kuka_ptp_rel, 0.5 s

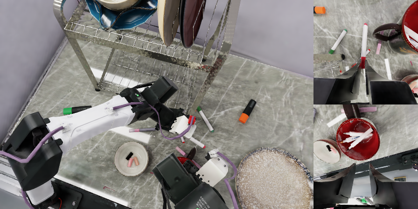R joints 54 87 76 -73 14 80, 162 -78 148, 25 -4 -97, -41 -91 -7, 38. L joints -34 117 85 -28 45 56, 340 -31 80, -9 -79 -61, -98 17 -7, 11. Camera 169 -9 760, 32 11 -94, 33 -94 0

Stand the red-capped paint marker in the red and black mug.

R: PTP_REL {A1 5.86, A2 1.83, A3 0.74, A4 -0.55, A5 10.35, A6 -11.59}
R: GRIP(37.6)
L: PTP_REL {A1 4.14, A2 -4.54, A3 -2.35, A4 -5.98, A5 3.32, A6 -5.47}
L: GRIP(0.0)
